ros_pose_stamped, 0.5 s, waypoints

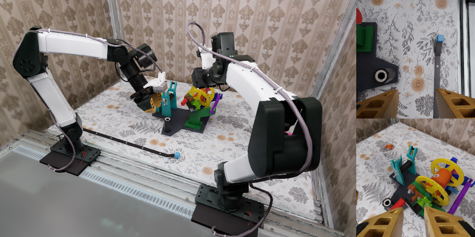R 262 -113 279, 63 59 -51, 67 -74 -3, 20. L 183 33 175, 2 -53 -85, -100 -6 1, 39. Camera -405 -304 598, 76 31 -58, 38 -92 0
right_pose: {position: {x: 0.2624, y: -0.1127, z: 0.2789}, orientation: {x: -0.814, y: -0.307, z: -0.456, w: 0.188}}
right_gripper: {position: 0.0204}
left_pose: {position: {x: 0.1827, y: 0.0326, z: 0.1751}, orientation: {x: 0.700, y: -0.659, z: 0.198, w: 0.194}}
left_gripper: {position: 0.0388}

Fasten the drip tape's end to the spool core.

right_pose: {position: {x: 0.2588, y: -0.1757, z: 0.2703}, orientation: {x: -0.748, y: -0.423, z: -0.439, w: 0.260}}
right_gripper: {position: 0.0216}
left_pose: {position: {x: 0.1268, y: -0.0633, z: 0.0921}, orientation: {x: 0.700, y: -0.699, z: 0.105, w: 0.103}}
left_gripper: {position: 0.0394}
